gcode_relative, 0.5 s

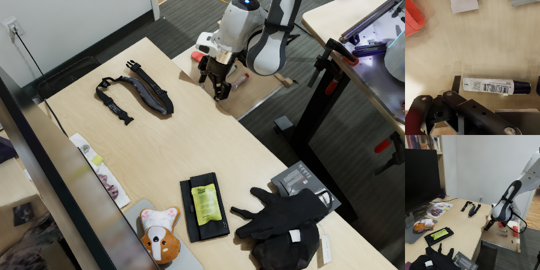R 520 -276 -54, 31 1 -95, -3 100 0, 87. Camera 808 257 832, -20 -40 -89, -89 46 0

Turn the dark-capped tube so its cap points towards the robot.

G91 G1 X-0.4 Y-0.4 Z0.4 A-0.2 B0.1 C-0.1 S87.2
